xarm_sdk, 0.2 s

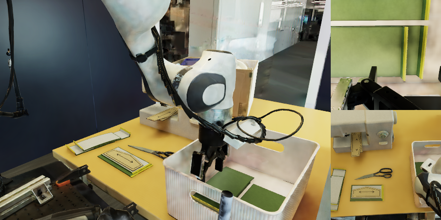R 556 -209 84, 0 0 -100, -99 -12 0, 88. Camera 73 -566 493, 63 70 -33, 75 -66 0
arm.set_servo_cartesian([556.2, -209.3, 83.9, -179.9, 0.0, -83.1])
arm.set_gripper_position(850)

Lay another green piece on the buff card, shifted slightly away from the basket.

arm.set_servo_cartesian([553.1, -213.9, 71.3, -179.9, 0.0, -83.1])
arm.set_gripper_position(467)
